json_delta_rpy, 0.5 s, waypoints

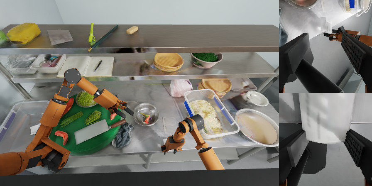R 321 -209 12, 0 0 -100, 5 -100 0, 51. L 440 37 251, -15 -69 -71, -16 -69 71, 52. Base. Camera 58 1 853, 66 -4 -75, -3 -100 2

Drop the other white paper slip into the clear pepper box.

{"right": {"position": {"x": 69.4, "y": 41.3, "z": 57.7}, "rotation": {"roll": 5.9, "pitch": -8.4, "yaw": 14.2}, "grip": 0.56}, "left": {"position": {"x": -1.0, "y": 1.2, "z": -1.3}, "rotation": {"roll": 0.2, "pitch": 0.1, "yaw": -0.2}, "grip": 0.74}, "base": {"forward": -0.1, "left": 0.0, "turn_left": 0.0}}
